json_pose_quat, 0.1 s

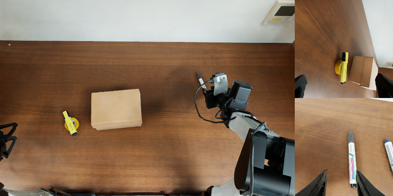R 440 -291 83, 76 23 -61, 28 -96 -1, 37. L 235 446 124, 79 -36 -49, 34 -41 85, 85. Camera 44 -31 835, 43 0 -90, 1 -100 1
{"right": {"position": [0.440, -0.291, 0.083], "rotation": [0.067, -0.888, -0.124, -0.438], "gripper": 0.037}, "left": {"position": [0.235, 0.446, 0.124], "rotation": [0.387, 0.776, 0.380, 0.321], "gripper": 0.085}}

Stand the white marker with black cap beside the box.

{"right": {"position": [0.444, -0.302, 0.085], "rotation": [0.072, -0.877, -0.140, -0.453], "gripper": 0.038}, "left": {"rotation": [0.387, 0.776, 0.380, 0.322]}}
